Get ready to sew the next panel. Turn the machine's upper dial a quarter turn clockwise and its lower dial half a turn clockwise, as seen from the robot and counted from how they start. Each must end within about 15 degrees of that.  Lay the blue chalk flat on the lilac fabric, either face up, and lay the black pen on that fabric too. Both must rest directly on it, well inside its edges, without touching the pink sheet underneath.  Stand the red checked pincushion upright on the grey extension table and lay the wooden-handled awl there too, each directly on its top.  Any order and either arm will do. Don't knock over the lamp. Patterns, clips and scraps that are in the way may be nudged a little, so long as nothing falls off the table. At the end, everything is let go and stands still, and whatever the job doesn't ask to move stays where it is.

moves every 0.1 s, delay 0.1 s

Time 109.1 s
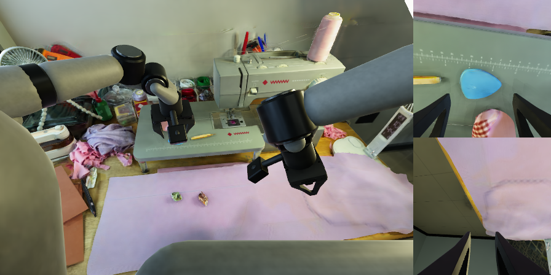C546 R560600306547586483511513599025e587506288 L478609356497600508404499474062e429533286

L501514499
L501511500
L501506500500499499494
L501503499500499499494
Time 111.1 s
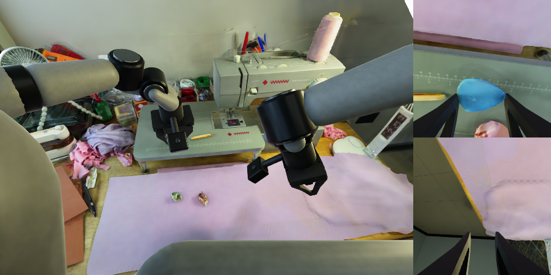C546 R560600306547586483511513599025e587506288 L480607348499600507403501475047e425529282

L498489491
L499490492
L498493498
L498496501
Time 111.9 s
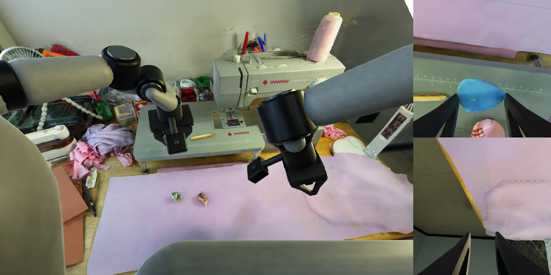C546 R560600306547586483511513599025e587506288 L480604345498600508403500474047e424526279

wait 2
L502500499e499502500
L506504492499505499500e497508500
L512509484497510497500e495517499
L514516475495515496500e493527498
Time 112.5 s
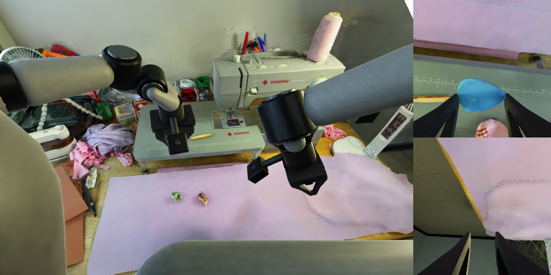C546 R560600306547586483511513599025e587506288 L483604342501600507402502480047e423530278

L514520468495519495500e491534495
L512522463496521495500e490539491
L507523461497522496500e490541487
L502524459499523498500e491543483
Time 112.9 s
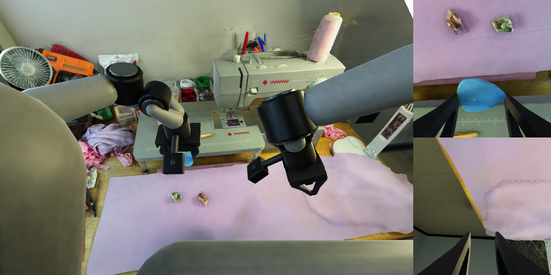C546 R560600306547586483511513599025e587506288 L488609331508600502400508505047e420541276

L497526459500522499500e492542479
L493527459501522500500e493540476
L489526461502521501500e495537474
L488524464503519502500e496532474
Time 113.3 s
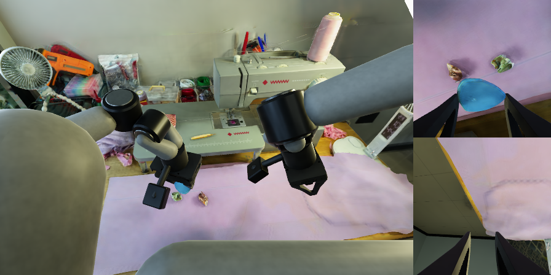C546 R560600306547586483511513599025e587506288 L486617315509600503409507541047e417557267

L488522467503516503500e497526475
L489519472502513503500e498521478
L491514479502510503500e499515483
L494510487501506502500e500509490
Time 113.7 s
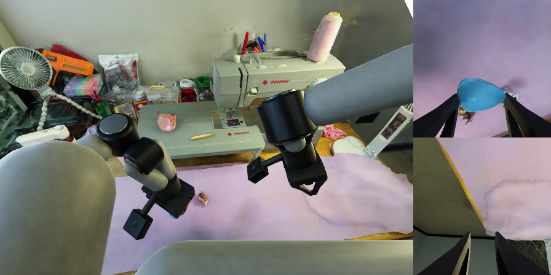C546 R560600306547586483511513599025e587506288 L482623305507600506418502557047e416565260

L497505494e500504496
L498502500
hold
hold
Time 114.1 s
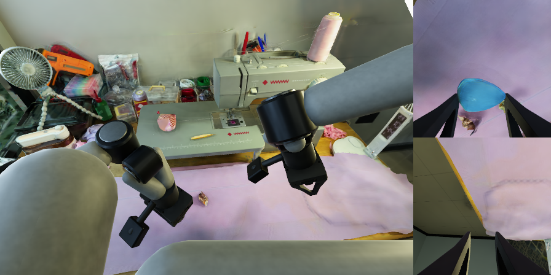C546 R560600306547586483511513599025e587506288 L482625303506600506420501559047e416567258

hold
L499502500
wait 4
L498505498
L497510496
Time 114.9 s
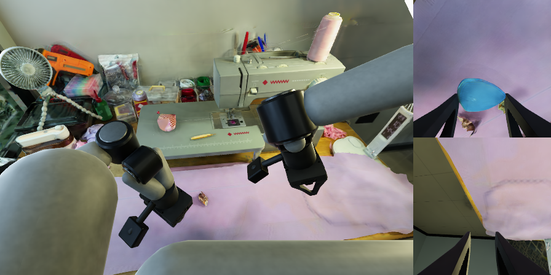C546 R560600306547586483511513599025e587506288 L481625303505600507420500559047e416568257

L499514493
L502513494e500504494
L502511495e500502496
L502507495
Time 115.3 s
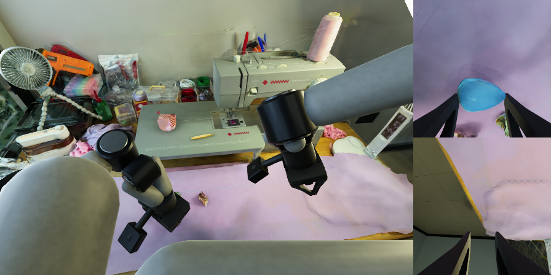C546 R560600306547586483511513599025e587506288 L479630302504600508420499559047e416571254

L503507495
L502507498
L502505499
L503502499499500499514
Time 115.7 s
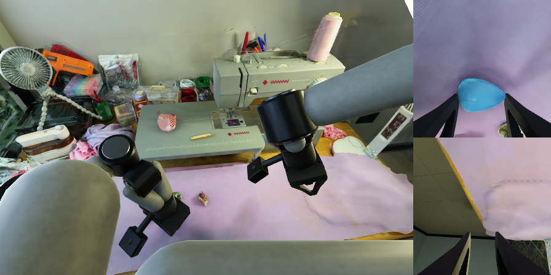C546 R560600306547586483511513599025e587506288 L479633301505600507420499560047e417572253

L502500499499500499511e499496502
L502500499499500499508
L502499499
L502499499
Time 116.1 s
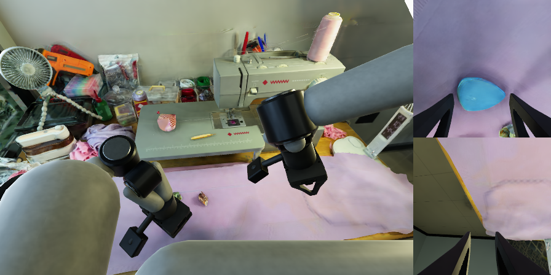C546 R560600306547586483511513599025e587506288 L480633301505600507420500560058e417572253

L502500499
L501494499
L500488499
L498486500
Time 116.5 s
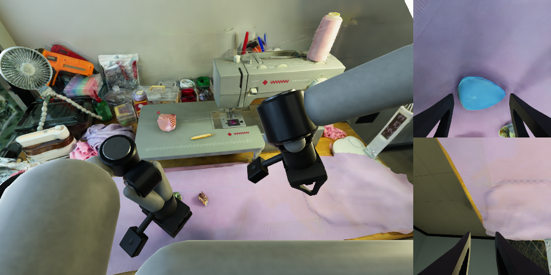C546 R560600306547586483511513599025e587506288 L480633301505600506420500560058e416571254

L498485501
L498484501
L498488502
L500496500
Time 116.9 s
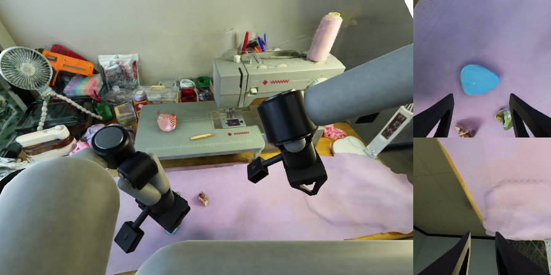C546 R560600306547586483511513599025e587506288 L479627301505600506419501559058e415568255

hold
hold
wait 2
L499500500499499500500e500500500
L497501501496496500500e499494504
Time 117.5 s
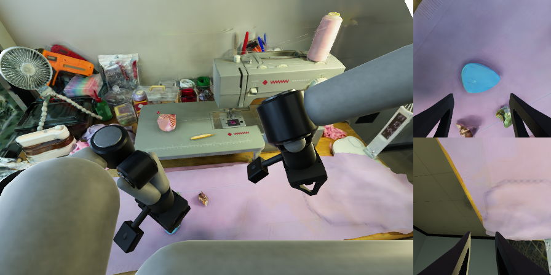C546 R560600306547586483511513599025e587506288 L479626301505600506420501560058e415568255

L494502502492492500500e496484509
L490503503487486500500e495473514
L483502507486481501500e494464516
L475501512486476502500e494457515
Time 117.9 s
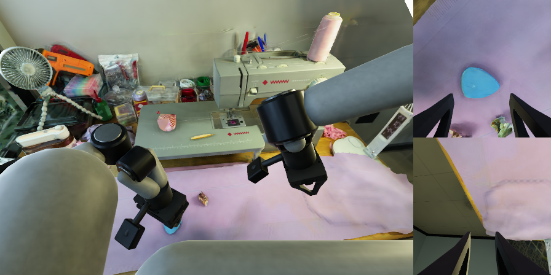C546 R560600306547586483511513599025e587506288 L477628301506600493412509547058e414562258

L467500516487472504500e495451513
L456499521491468505500e497447508
L446496527496465506500e498446502
L434494530500463508500e500447496
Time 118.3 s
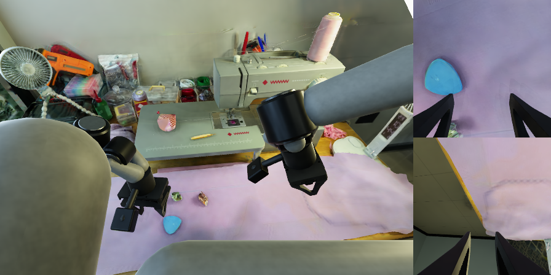C546 R560600306547586483511513599025e587506288 L465629306509597479401511507058e412544262

L427491528504463509500e502451491
L423486526508466509500e503455486
L423483522510469509500e504462484
L430482516510474508500e504469484
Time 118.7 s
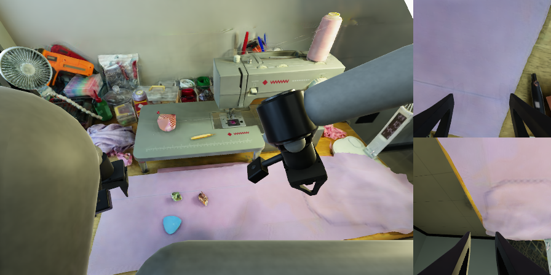C546 R560600306547586483511513599025e587506288 L433627316506599489411500455058e413526258

L445483511509481506500e504478487
L466488506506488504500e503487491
L485494503503495501500e501494496
L497498500
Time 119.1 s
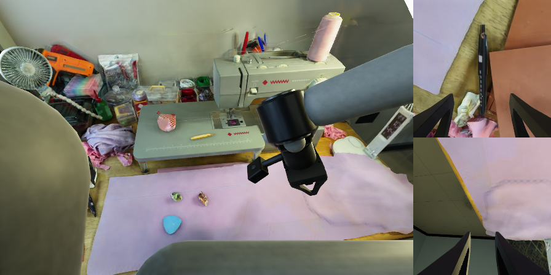C546 R560600306547586483511513599025e587506288 L418622319501600498420499440058e414519254

hold
hold
hold
hold
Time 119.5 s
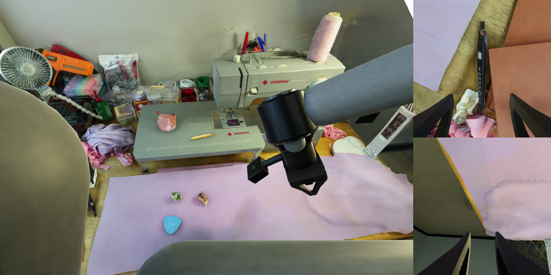C546 R560600306547586483511513599025e587506288 L418622319501600498420500439058e414518254

hold
hold
L499502500499499502494
L499505500498500504494
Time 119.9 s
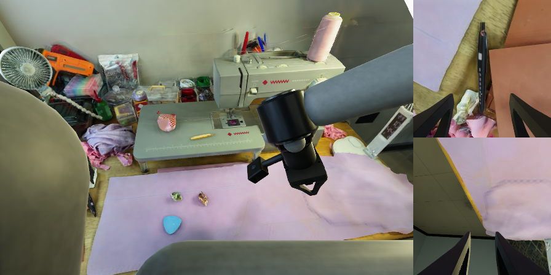C546 R560600306547586483511513599025e587506288 L418622319501600498420500439057e414518254

L500504500498500503495
L502504501498500502488
L500505500498500503494
L501506501498500504492
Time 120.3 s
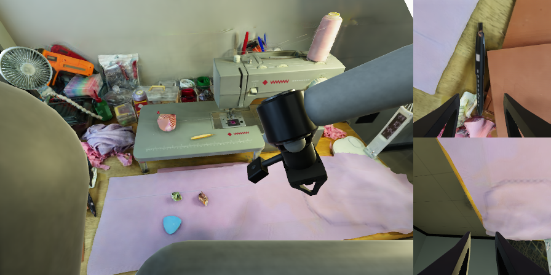C546 R560600306547586483511513599025e587506288 L418623319497600496421495439041e414519255

L501506500497500504500
L502505499498501503500
L502505500498501502488
L501506499498500503494
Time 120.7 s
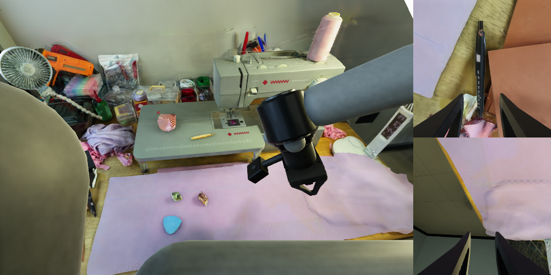C546 R560600306547586483511513599025e587506288 L418625319493600494421491440034e414520256

L502506500498500503493
L501506499498500503500
L502506499497501503500
L502507498497501503493
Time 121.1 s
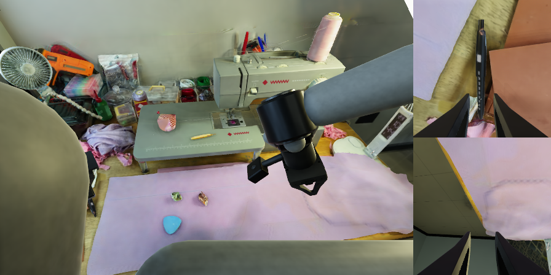C546 R560600306547586483511513599025e587506288 L418626320490599492421487440024e414521257

L502508499497500503494
L499507498498500503500
L500504498
L499503497
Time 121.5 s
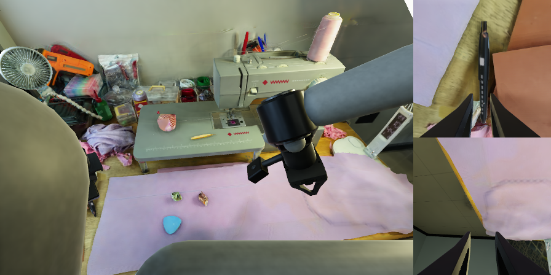C546 R560600306547586483511513599025e587506288 L419628320487599490421484441018e415523259

L500502498
L500502498
L500502498
L499502498
hold
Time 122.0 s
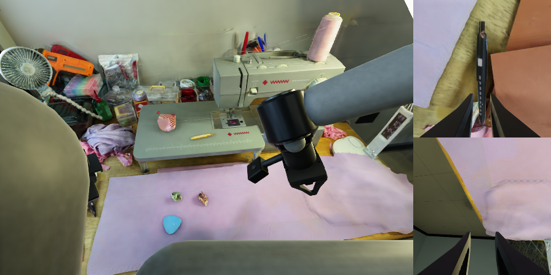C546 R560600306547586483511513599025e587506288 L418628320486599490421483441018e415523259

hold
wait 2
L500505500
L500509501
L501511501
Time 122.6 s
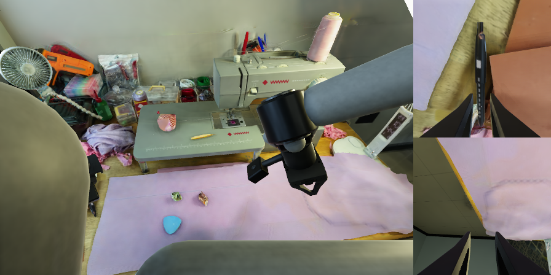C546 R560600306547586483511513599025e587506288 L418629319486598489421482441018e415524259

L500511502
L501509503
L501507503
L500503503501500499494
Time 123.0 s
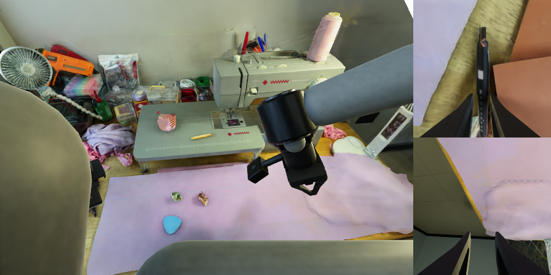C546 R560600306547586483511513599025e587506288 L418634319485598488421481441018e415526261

L500500503501499500494
L500499503501499500491
L501499503501500499493
L501499502501500499494
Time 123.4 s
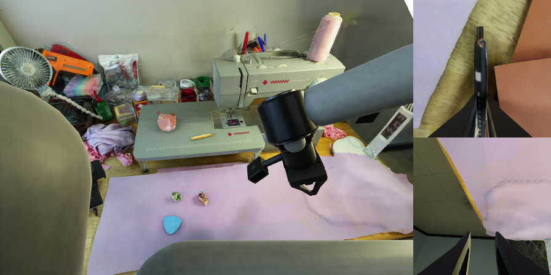C546 R560600306547586483511513599025e587506288 L418634319485598489422481441010e415527261

L501499503501500499495
L501499502501500499495
L502493502500500499504
L502488502
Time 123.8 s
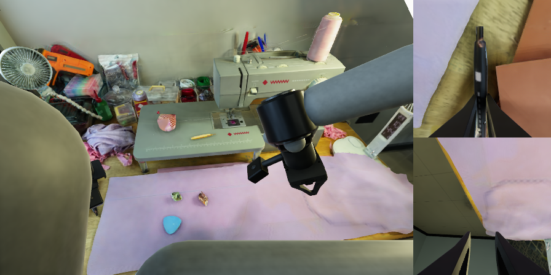C546 R560600306547586483511513599025e587506288 L418634319486598489422482441010e415526261

L503484504502500498500
L503481505504500497500
L503481505505500495500
L502487504503500496500
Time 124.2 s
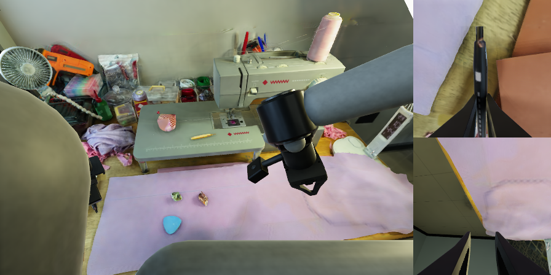C546 R560600306547586483511513599025e587506288 L420629320490599492421487440010e414524259

L502487504504500496500
L505485506505500494500
L503485506505500495500
L502488506504500496500
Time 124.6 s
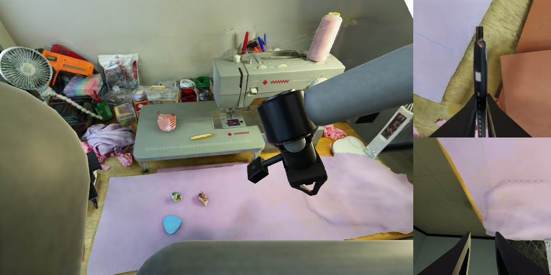C546 R560600306547586483511513599025e587506288 L421626321496600496421495440010e414521257

L503489505504500496500
L502491504503500498500
L501493503
L501496503
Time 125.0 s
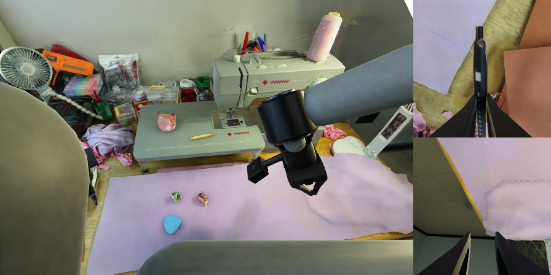C546 R560600306547586483511513599025e587506288 L421624321499600499420499440010e414520255

L500496502
L500496502
L500497502
L500497502
L500498501
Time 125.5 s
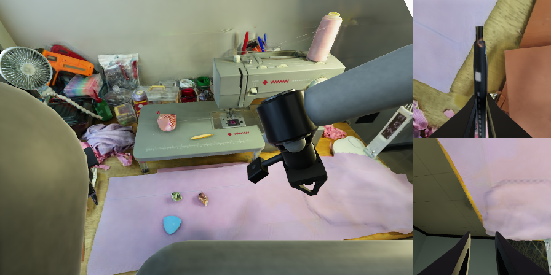C546 R560600306547586483511513599025e587506288 L421623322499600499420499440010e414520255

L500498501
hold
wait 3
L510502497499502500500e501500501
L536506488498508500500e502498500
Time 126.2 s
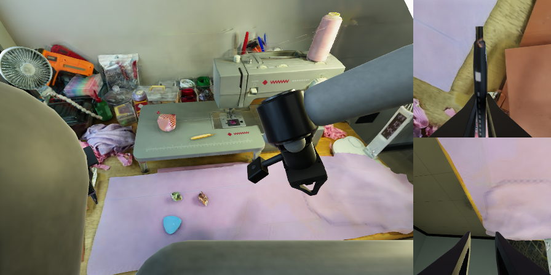C546 R560600306547586483511513599025e587506288 L422622322499600500420500440010e415519255

L565510474497514500500e504495499
L582510462497518499500e506495500
L573503464499516499500e506493499
L545497477501510500500e504494499
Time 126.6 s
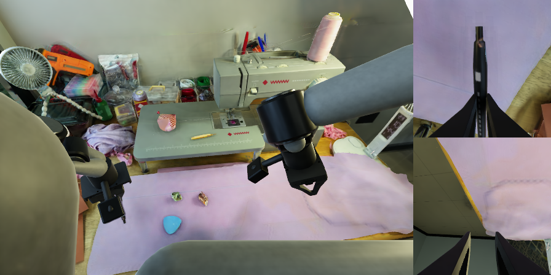C546 R560600306547586483511513599025e587506288 L451626308502600496410500457010e416517255

L517498492501504501500e502497500
hold
L496502498
L496503497
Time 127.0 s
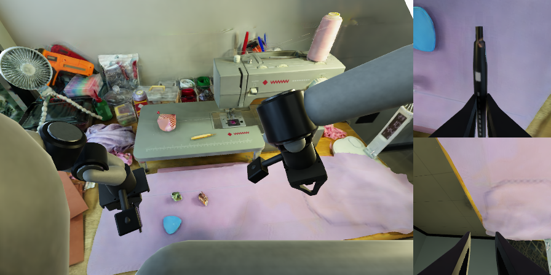C546 R560600306547586483511513599025e587506288 L457624307503600498408502460010e417516254

L496503497
L497503498
L499502499
hold
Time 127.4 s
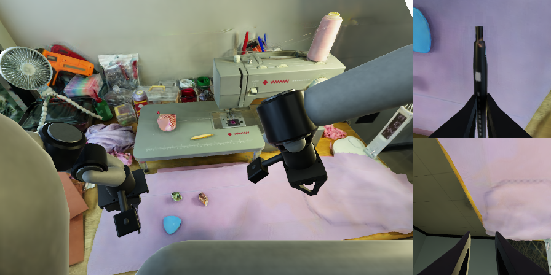C546 R560600306547586483511513599025e587506288 L456625306501600497408500460010e417517255

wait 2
L500506499
L500511499
L501515499
L502516498
L503513499
